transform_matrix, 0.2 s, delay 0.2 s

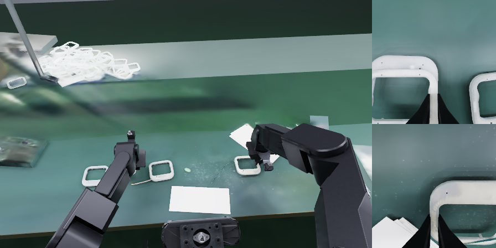R 585 -296 19, 0 -1 -100, 1 100 -1, 8. L 594 184 32, 34 0 -94, 0 -100 0, 9. Camera -46 25 858, 72 -5 -69, -7 -100 -1
right matrix: -1.000 0.006 0.001 0.585 0.006 1.000 -0.010 -0.296 -0.001 -0.010 -1.000 0.019; gripper: 0.008
left matrix: 0.939 0.000 0.344 0.594 0.001 -1.000 -0.003 0.184 0.344 0.003 -0.939 0.032; gripper: 0.009

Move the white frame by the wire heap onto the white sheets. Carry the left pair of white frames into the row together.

right matrix: -1.000 0.004 0.000 0.585 0.004 1.000 0.002 -0.286 0.000 0.002 -1.000 0.015; gripper: 0.000
left matrix: 0.950 0.008 0.312 0.590 0.009 -1.000 0.000 0.183 0.312 0.003 -0.950 0.021; gripper: 0.000
